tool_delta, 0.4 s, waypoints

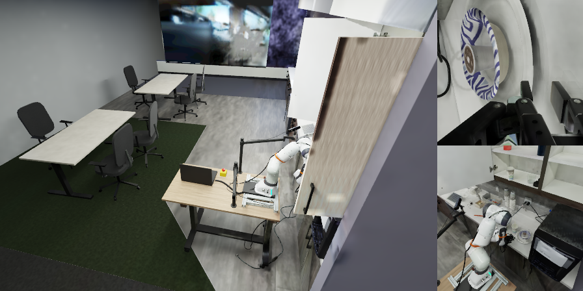R 1003 1606 1549, 66 51 -55, -40 86 32, 24. Camera 1646, 0 54 84, 100 0 0

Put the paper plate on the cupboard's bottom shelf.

R502505514500500500499
